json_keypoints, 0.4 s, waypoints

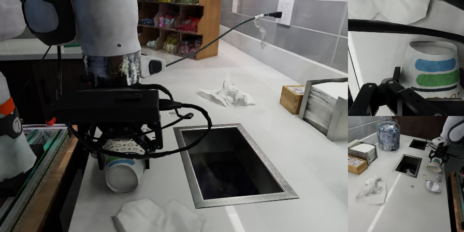R 300 -128 31, 2 -1 -100, -100 7 -2, 82. Camera 357 -534 330, 8 90 -44, 100 -9 0
{"arm": {"points": [298.4, -127.1, 150.8, 351.2, -131.8, 31.6, 249.3, -124.8, 30.0]}}

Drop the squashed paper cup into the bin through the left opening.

{"arm": {"points": [312.0, -116.4, 216.1, 363.1, -120.6, 96.1, 261.2, -112.1, 96.1]}}
